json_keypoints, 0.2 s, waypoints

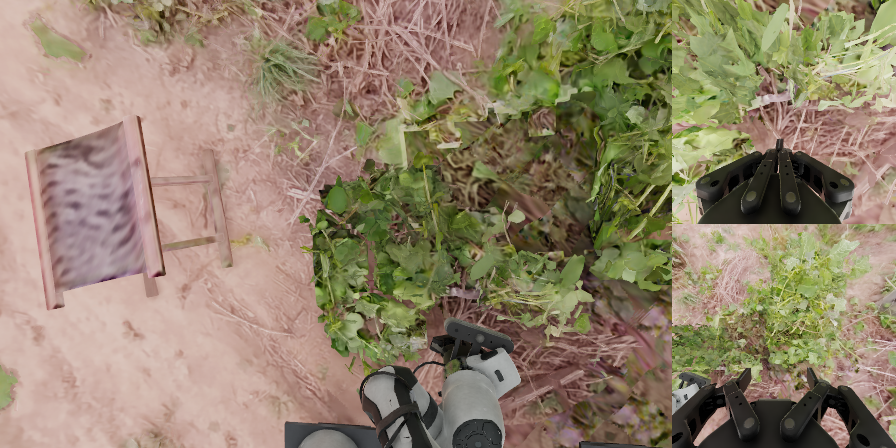R 348 -357 520, 47 -3 -88, 1 -100 4, 90. L 260 22 69, 17 -6 -98, -30 -96 0, 0. Camera 506 139 1033, 0 16 -99, 0 -99 -16
{"right": {"points": [291.2, -353.3, 626.1, 347.2, -302.0, 518.3, 348.5, -411.5, 522.5]}, "left": {"points": [239.6, 28.1, 187.4, 257.2, 11.8, 69.4, 263.2, 31.2, 69.4]}}

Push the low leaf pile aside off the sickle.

{"right": {"points": [291.2, -353.3, 626.2, 347.2, -302.0, 518.3, 348.6, -411.5, 522.6]}, "left": {"points": [233.1, 42.1, 200.7, 252.0, 29.7, 82.4, 254.4, 49.8, 82.5]}}
